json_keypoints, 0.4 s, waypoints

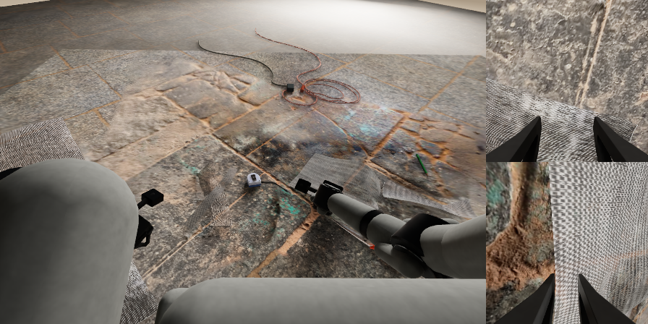R 573 -254 39, 49 -30 -82, 69 -44 58, 19. L 371 335 132, 7 -5 -100, -54 -84 0, 45. Base. Camera 62 62 755, 70 -1 -72, 0 -100 2
{"right": {"points": [514.0, -218.2, 136.6, 559.5, -245.4, 27.2, 586.7, -262.6, 49.8]}, "left": {"points": [362.2, 340.8, 251.3, 353.6, 307.4, 131.8, 388.4, 362.3, 131.7]}, "base": [0.0, 0.0, 0.000]}

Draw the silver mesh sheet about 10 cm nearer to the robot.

{"right": {"points": [481.5, -233.0, 149.7, 532.1, -255.1, 41.8, 557.3, -267.0, 61.5]}, "left": {"points": [362.5, 340.7, 251.3, 353.6, 306.9, 131.8, 388.9, 362.6, 131.6]}, "base": [0.2, 0.0, 0.000]}
